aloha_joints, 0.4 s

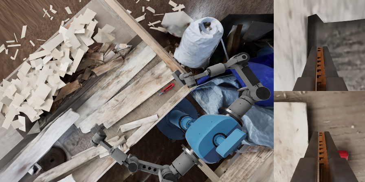R joints -9 75 -81 -98 -86 -18, 391 -188 45, 1 0 -100, -99 10 -1, 0. L joints 4 57 -23 -94 76 107, 547 603 44, 18 -2 -98, -98 11 -18, 0. Camera 523 173 1306, 3 -3 -100, -69 -72 0
[0.073, 0.996, -0.400, -1.635, 1.320, 1.864, 0.00, -0.153, 1.304, -1.416, -1.713, -1.503, -0.316, 0.00]

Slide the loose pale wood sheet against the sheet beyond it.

[0.083, 0.970, -0.446, -1.634, 1.297, 1.845, 0.00, -0.165, 1.306, -1.412, -1.724, -1.497, -0.317, 0.00]
